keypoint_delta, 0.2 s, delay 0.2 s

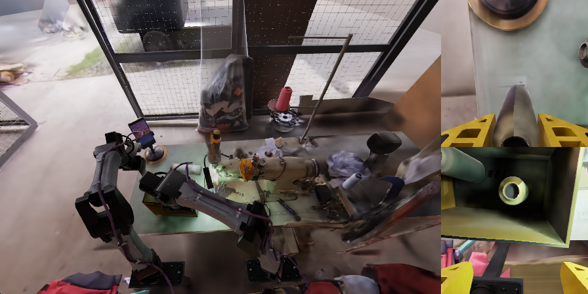R -166 652 260, -8 97 24, 100 8 2, 62. L -411 701 468, 2 93 38, 100 -2 1, 28. Camera 1196, -1 77 64, 100 2 0

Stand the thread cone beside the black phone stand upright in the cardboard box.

R553473466451459555498494548 L540434481465495514521493514
